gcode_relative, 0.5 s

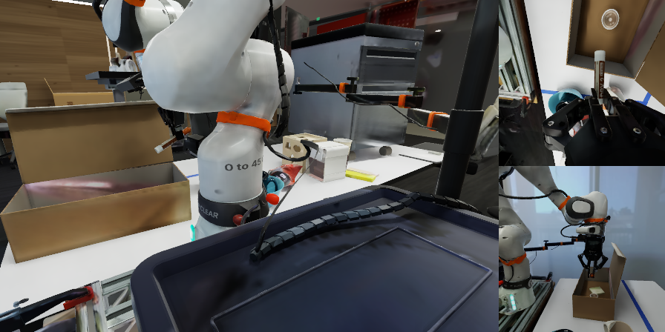R 354 -32 234, -7 -18 -98, 99 6 -9, 17. Camera -372 213 376, 79 -54 -31, -56 -83 0

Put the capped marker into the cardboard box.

G91 G1 X-2.4 Y41.2 Z-105.2 A5.7 B-2.1 C16.5 S0.3
